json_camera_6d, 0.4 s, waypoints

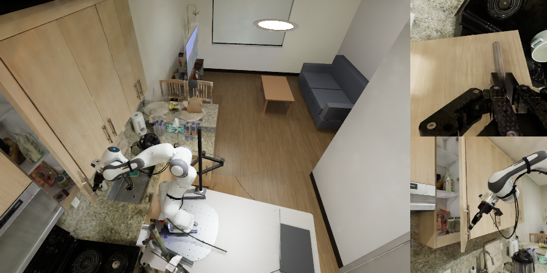R -733 347 1297, -53 78 32, 48 59 -65, 12. Camera 1858, 0 -72 -69
{"arm": {"position": [-0.733, 0.347, 1.297], "rotation": [0.695, 0.190, 0.694, 0.483, 0.592, -0.645], "gripper": 0.012}}

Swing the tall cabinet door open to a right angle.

{"arm": {"position": [-0.695, 0.295, 1.352], "rotation": [0.651, 0.137, 0.747, 0.562, 0.573, -0.596], "gripper": 0.000}}
